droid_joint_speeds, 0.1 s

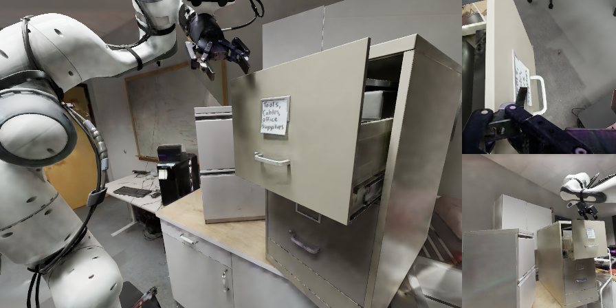R joints -4 -16 -4 -71 -50 60 -93, 278 -267 732, -19 -62 -77, -85 49 -19, 88. Camera -87 -498 652, 81 54 -23, 55 -84 -5

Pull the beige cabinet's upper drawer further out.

[-0.10, 0.35, -0.14, 0.44, -0.02, 0.14, -0.37, 0.06]
